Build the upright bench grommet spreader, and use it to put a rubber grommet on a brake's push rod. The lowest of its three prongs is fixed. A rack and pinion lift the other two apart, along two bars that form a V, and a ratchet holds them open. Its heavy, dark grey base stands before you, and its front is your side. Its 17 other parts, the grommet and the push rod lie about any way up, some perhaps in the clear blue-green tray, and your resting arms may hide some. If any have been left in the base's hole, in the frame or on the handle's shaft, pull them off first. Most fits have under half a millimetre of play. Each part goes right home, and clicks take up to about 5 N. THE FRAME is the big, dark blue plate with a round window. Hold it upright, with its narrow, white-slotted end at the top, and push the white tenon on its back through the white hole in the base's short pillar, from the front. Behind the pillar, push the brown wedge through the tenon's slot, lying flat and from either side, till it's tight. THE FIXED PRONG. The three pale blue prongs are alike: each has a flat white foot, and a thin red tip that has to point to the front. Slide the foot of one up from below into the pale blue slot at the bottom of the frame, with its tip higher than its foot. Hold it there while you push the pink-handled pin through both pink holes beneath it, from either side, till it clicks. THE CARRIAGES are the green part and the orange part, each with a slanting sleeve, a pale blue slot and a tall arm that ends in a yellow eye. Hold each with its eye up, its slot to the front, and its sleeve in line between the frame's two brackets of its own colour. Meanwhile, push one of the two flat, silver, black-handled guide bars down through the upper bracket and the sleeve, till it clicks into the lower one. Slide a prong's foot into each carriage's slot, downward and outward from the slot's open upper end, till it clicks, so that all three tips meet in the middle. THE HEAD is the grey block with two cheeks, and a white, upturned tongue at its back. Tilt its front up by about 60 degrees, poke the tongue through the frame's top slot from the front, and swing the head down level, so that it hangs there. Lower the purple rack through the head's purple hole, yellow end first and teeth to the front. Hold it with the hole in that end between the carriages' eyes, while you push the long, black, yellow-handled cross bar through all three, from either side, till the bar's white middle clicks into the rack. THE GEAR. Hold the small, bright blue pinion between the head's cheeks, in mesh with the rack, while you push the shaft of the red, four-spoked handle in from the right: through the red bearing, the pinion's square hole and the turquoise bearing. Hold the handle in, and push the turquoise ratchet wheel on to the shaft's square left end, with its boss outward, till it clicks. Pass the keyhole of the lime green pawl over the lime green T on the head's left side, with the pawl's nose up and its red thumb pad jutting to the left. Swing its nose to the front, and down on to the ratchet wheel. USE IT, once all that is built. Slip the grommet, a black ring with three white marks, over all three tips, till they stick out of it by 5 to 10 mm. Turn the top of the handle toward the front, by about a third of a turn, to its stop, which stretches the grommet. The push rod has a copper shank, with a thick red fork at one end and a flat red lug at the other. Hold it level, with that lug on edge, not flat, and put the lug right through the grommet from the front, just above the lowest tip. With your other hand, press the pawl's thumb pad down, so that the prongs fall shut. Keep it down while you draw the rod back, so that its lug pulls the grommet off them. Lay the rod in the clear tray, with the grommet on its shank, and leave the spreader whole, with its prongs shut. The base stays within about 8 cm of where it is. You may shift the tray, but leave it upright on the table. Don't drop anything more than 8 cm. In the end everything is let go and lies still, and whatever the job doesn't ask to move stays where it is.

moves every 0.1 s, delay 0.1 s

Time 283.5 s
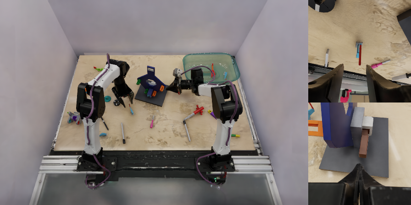C561 R519722397405526517519503598000 L463723368507598479585505552040

L512494493498503493500
L512493493497503493500
L511493492497502493500
L511493492497502493500
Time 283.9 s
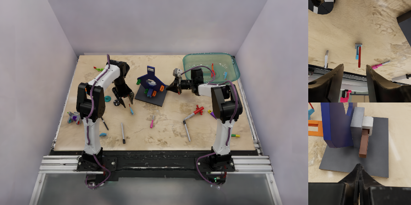C561 R519722397405526517519503598000 L463724369508598480585504552040

L510493492497502494500
L508494493497502495500
L506495494498501497500
L503496495
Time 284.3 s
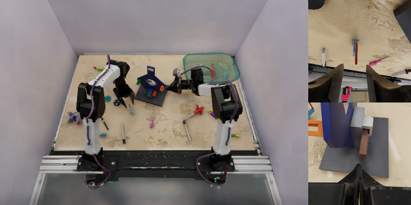C561 R519722397405526517519503598000 L465723368512597478586501551040

L501497498
L499497499
L499498500
L499498501
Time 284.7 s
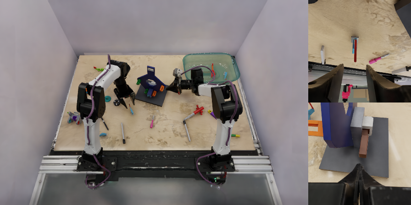C561 R519722397405526517519503598000 L466723367513596476586501550040

L499498501
L499498501
L499498501
L499498501
L499498501
L499498501
L499498501
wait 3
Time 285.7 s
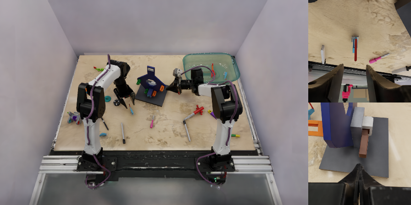C561 R519722397405526517519503598000 L466722366513596476586500550040

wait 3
L501508498500503500500
L503514496500505500500
L504518495500507500500
L505519495500507500500
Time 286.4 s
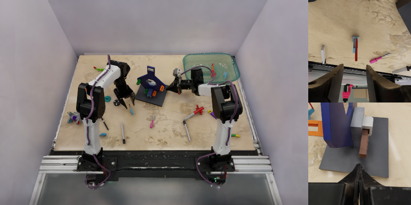C561 R519722397405526517519503598000 L466723366513596476587501550040

L505518497501507500500
L503519498501507500500
L502518499501506500495
L502517499501505500495
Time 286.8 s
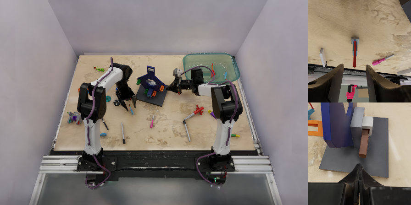C561 R519722397405526517519503598000 L468726364512596475589501545040

L501517500501504501493
L501517499501504501500
L501516500500504501494
L501516500500503500500
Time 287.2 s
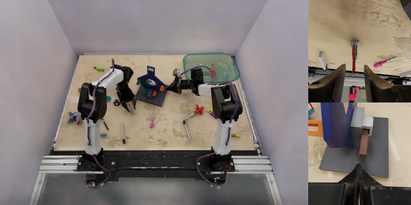C561 R519722397405526517519503598000 L468728363512596475590500543032

L501516500
L501517499
L501517498
L501517499
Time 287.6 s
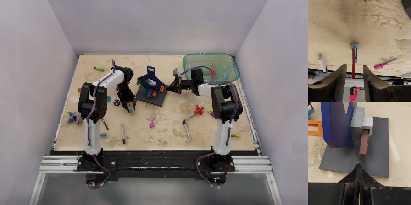C561 R519722397405526517519503598000 L468730363512596476591500543029

L502517499
L502517499
L502517499
L502517498
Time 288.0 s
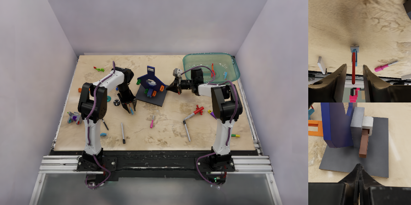C561 R519722397405526517519503598000 L468732362512596476591500542029

L501515499
L501514499
L501512499
L501512499
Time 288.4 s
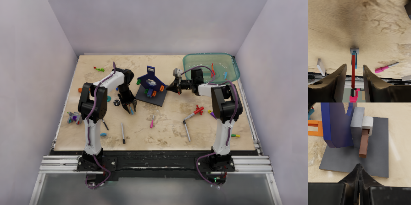C561 R519722397405526517519503598000 L468733362512596476591499542029

L501512498
L501512498
L501511498
L500510499
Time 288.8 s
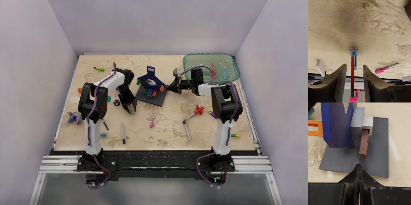C561 R519722397405526517519503598000 L469733362512596476591499542029

L499508499
L499505499
hold
hold
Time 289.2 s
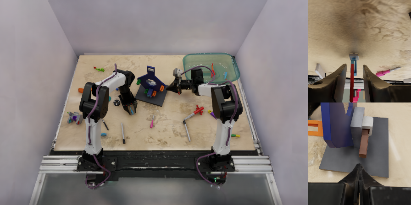C561 R519722397405526517519503598000 L469736362511596475591500541029

hold
L500499501500501501471
L500499501500501501471
L500499501500500501482
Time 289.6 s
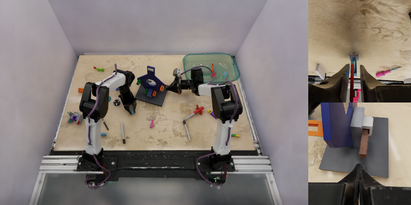C561 R519722397405526517519503598000 L469736362511596475591500541014

L499499501500500500493
L499498501500500500493
L499499501500500500493
L499493501
L499488501
L500482501
L500479501
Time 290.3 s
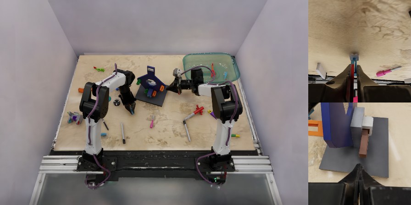C561 R519722397405526517519503598000 L469735362510596475592501540008

L500482500
L500486499
L500489499
L501489501
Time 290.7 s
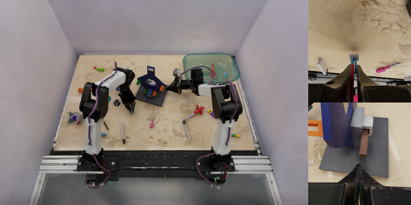C561 R519722397405526517519503598000 L468733362510596473592502540008

L501490502
L502491503
L501493502
L501494501
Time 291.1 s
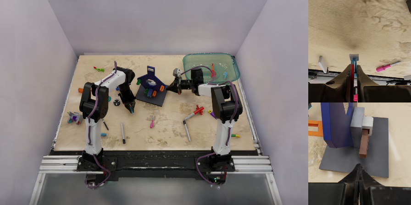C561 R519722397405526517519503598000 L468732362510596473592502540008

L501496501
L501498501
hold
hold
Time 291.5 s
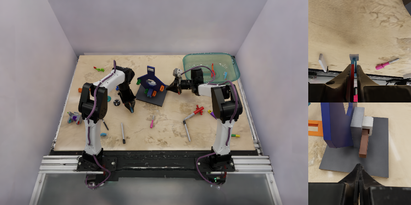C561 R519722397405526517519503598000 L469730362510596475592501540008

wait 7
L500492500
L500483500
L499483502500496500493
L498487502499491500493
L496506500498490500493
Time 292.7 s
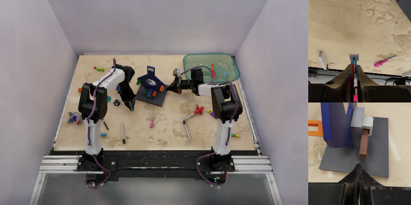C561 R519722397405526517519503598000 L469727363511596476592500540008

L496521500498489500493
L496526500498491499493
L498527499498493499493
L501520501499495499493
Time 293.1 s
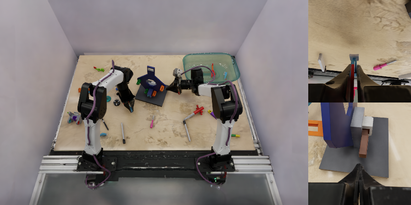C561 R519722397405526517519503598000 L468731363512596475589501546008

L501517500499496500493
L500516498498496500493
L500516496497497500493
L499515496497497500493
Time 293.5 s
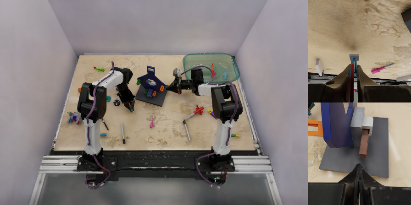C561 R519722397405526517519503598000 L468732364513597478588499547008

L499513496497497500493
L499513495496497501493
L499512495496497501493
L499512495496497501515
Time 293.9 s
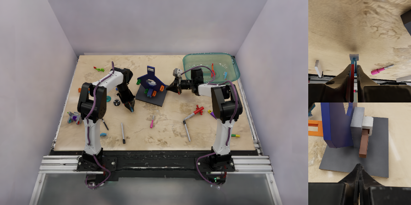C561 R519722397405526517519503598000 L468733364513597478588499547008

L499511495496497501515
L499509496497498500514
L499505498
hold
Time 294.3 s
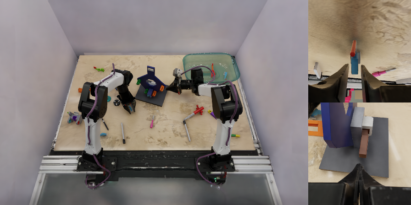C561 R519722397405526517519503598000 L468736363513596475587501549022

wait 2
L500493502
L499487503
L498481504
L497476506
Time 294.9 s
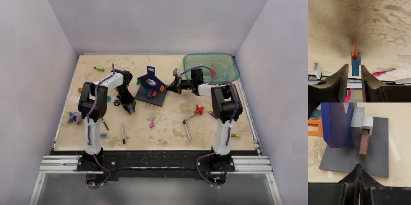C561 R519722397405526517519503598000 L468736363514596475587501550022

L497473507
L497472506
L496472504
L496472503
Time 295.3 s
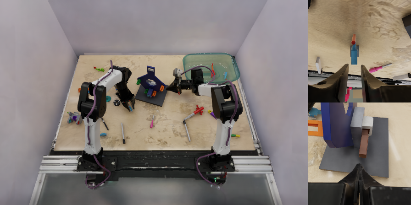C561 R519722397405526517519503598000 L467731365514596476586500551022

L496470502
L496468501
L495462502500502501513
L494456502500503501513
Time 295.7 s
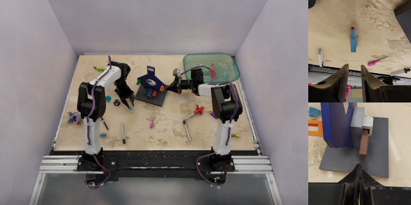C561 R519722397405526517519503598000 L467724367514596476586500552024

L494466501500503501515
L494480498500503502506
L494498493498503502500
L495504493498503502500
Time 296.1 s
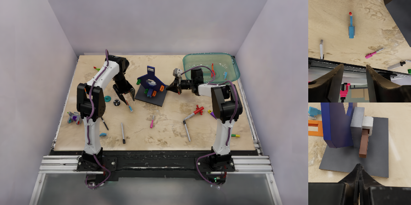C561 R519722397405526517519503598000 L467716369515596478585499552040

L496507494499503502500
L497509495500503502500
L498509498501503501500
L498508499502503501500
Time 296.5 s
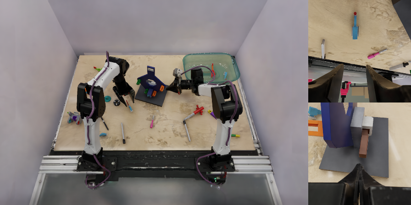C561 R519722397405526517519503598000 L466719367514596475585501552040

L499507500502503501500
L499505500502503501500
L499502501502503501500
L499500501502503501500
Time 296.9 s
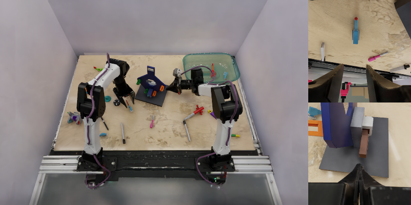C561 R519722397405526517519503598000 L466721367514596475585501552040

L498499500502503501500
L498499500502503501500
L498499499501503501500
L499499499501503501500
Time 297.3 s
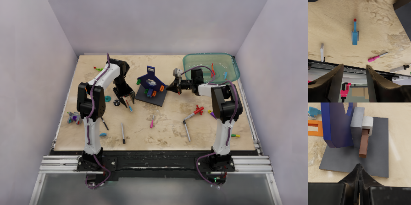C561 R519722397405526517519503598000 L466721367514596475585501552040

L498498500
L498498500
L499498500
hold
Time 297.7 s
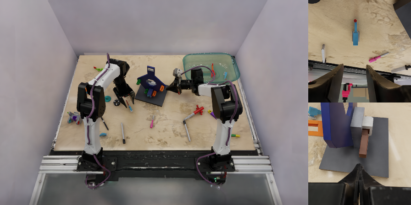C561 R519722397405526517519503598000 L466722367513596476586501550040

L500498500
L500498500
L501498500
L505492493502503501500
L510487487504506502500
L517479476508511503500
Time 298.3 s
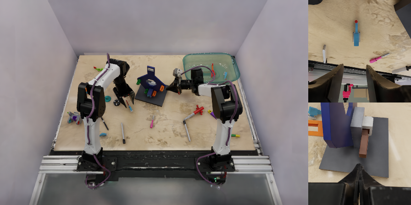C561 R519722397405526517519503598000 L466722367512596476587501549040

L522473468510515503500
L523472466513518503500
L522476470515518503500
L520486475514518504500
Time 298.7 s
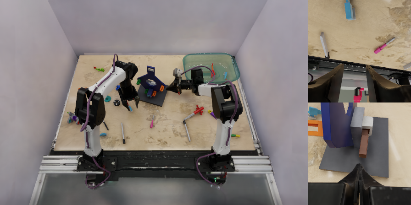C561 R519722397405526517519503598000 L473714357506598483594500535040

L521492480515518503500
L523499486515519503500
L525503490516519501500
L530508497516520500500
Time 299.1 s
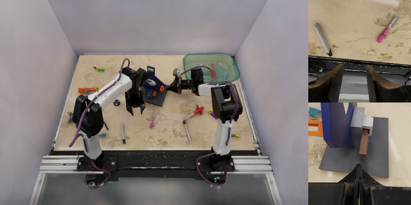C561 R519722397405526517519503598000 L479711348500600494599501515040

L534512502517520499500
L536517507516518498500
L535520509514515498500
L531520510512512498500
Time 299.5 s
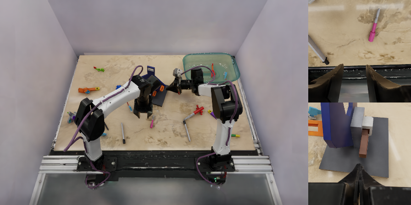C561 R519722397405526517519503598000 L488713345500600506600500494040

L524519511509509499500
L518522510507507500500
L513523508505505500500
L510523507504503500500
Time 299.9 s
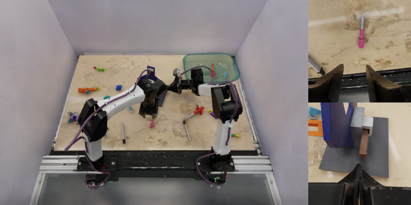C561 R519722397405526517519503598000 L495716346503599513599500484040

L510521506504503500500
L511520506503502500500
L511519505503502500500
L510519505503502500500
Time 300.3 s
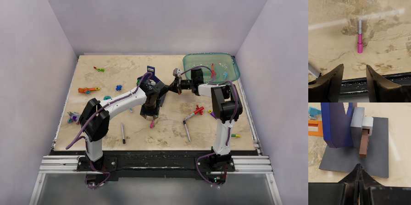C561 R519722397405526517519503598000 L496720347503599515598500482040

L509518504503502500500
L507515504503502500500
L507513504
L506511504
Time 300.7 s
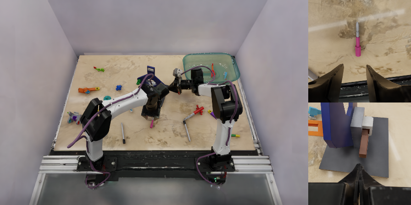C561 R519722397405526517519503598000 L497722347503599516598500480040

L505511504
L504511503
L504511503
L503509502
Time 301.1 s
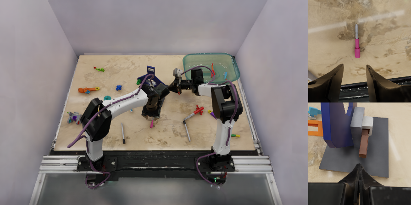C561 R519722397405526517519503598000 L498723347504598517598500480040

L503506502
L502501502
hold
hold
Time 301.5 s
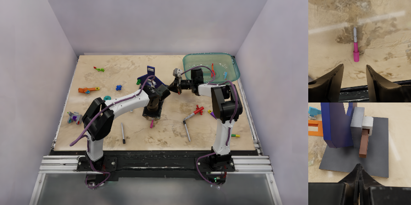C561 R519722397405526517519503598000 L498725348503598518598500480040

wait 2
L500506500
L501513501499499500500
L501521502499498500492
L501524502499498500492
L501521503500498499493
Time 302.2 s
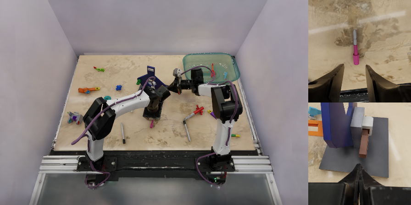C561 R519722397405526517519503598000 L498729348503598518598501480036

L502516504501498499495
L503512506501498498500
L503511506
L501512505
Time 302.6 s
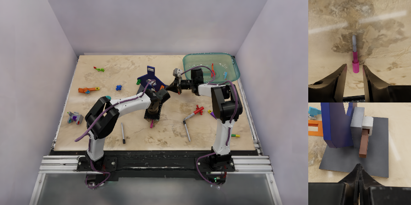C561 R519722397405526517519503598000 L499734348503598518598501480029

L500511504
L499510505
L499510505
L499508505
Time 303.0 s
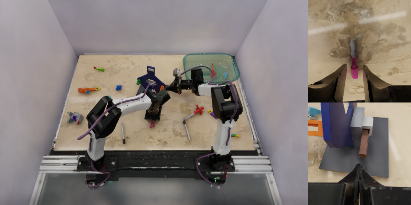C561 R519722397405526517519503598000 L499737349503598518598501480029

L498506504
L498503503
L498502503
L498501502
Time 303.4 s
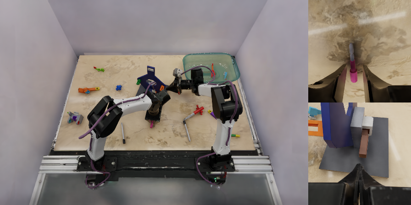C561 R519722397405526517519503598000 L500738349503598518598501480029

L498501503
L498501502
L498501502
L498501501
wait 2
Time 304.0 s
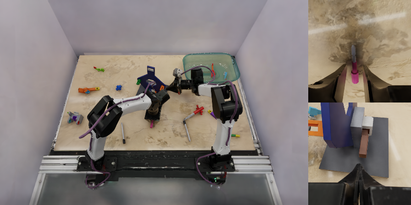C561 R519722397405526517519503598000 L499738350503598518598501481029

hold
hold
L501500499500499500472
L501500499500499500472
L501500499500499500482
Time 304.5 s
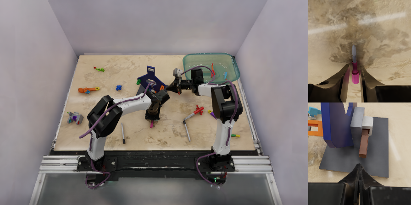C561 R519722397405526517519503598000 L499738350503598518598501481013

L501500499500499500494
L501500499500499500494
L500500500500500500494
L500494500
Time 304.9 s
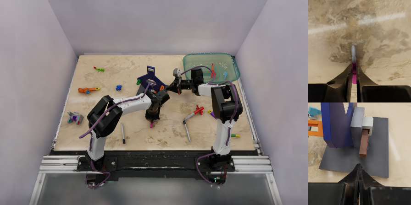C561 R519722397405526517519503598000 L499738350503598518598501481007

L500489500
L500483500
L500478500
L502478502
L504479503
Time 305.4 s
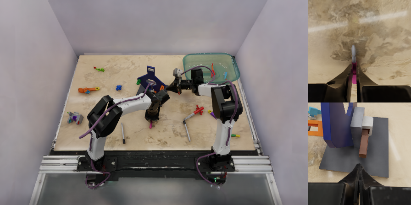C561 R519722397405526517519503598000 L498738349501599517598502481007

L504482503
L503484503
L504484504502500497494
L504485504502500497494
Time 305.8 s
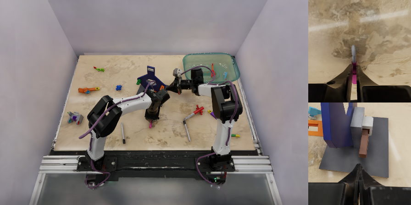C561 R519722397405526517519503598000 L498737349501599516598503481007

L504487503502500497494
L503490502
L502494501
L500499500
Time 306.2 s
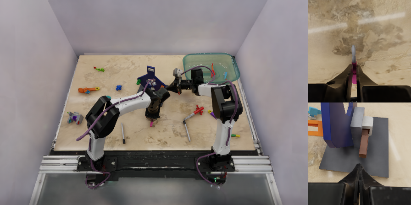C561 R519722397405526517519503598000 L499733350503598518598501482007

L500502499
L500502499
L500502499
L500502499
L500502499
L500502499
L500502500
L500502499
L500502500
L499497500
L499492500
L498483500499497500494
L497474502499495499494
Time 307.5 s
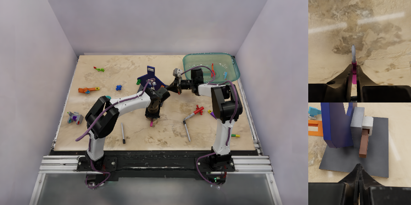C561 R519722397405526517519503598000 L499732349503598518598500481007

R510497497 L493471505497488497494
R521494493500500499500 L487473506496482496494
R516487480497502496500 L484479506494479496494
R510478468494505493500 L485485504494479496494
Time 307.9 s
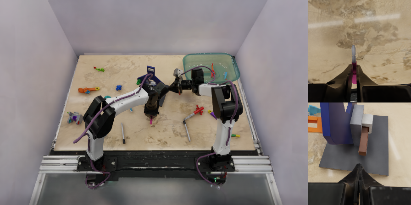C561 R521723396405527518519503598000 L497726351504599516600498491007

R499471463494505492500 L490489502494482496494
R490472462495506490514 L492491501495483496494
R485481459493508489510 L492491501495483496494
R484492455489510487509 L491492502496482496494
